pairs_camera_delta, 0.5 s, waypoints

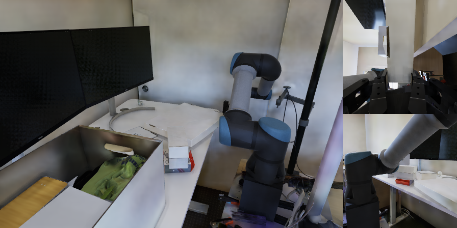R 338 17 1309, -62 33 -71, 0 91 42, 35. Camera 588, 0 -91 -41

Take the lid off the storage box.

position x=+0 y=+15 z=+6 rotation rx=-0.5 ry=+0.1 rz=+0.0 grip=+34
